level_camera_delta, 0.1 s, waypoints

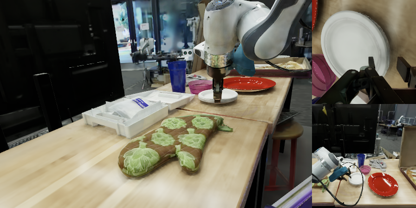R 213 227 715, 14 87 48, -26 50 -83, 40. Camera 270, -3 32 95, 100 8 0

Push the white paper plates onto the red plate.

R501499500500500499499
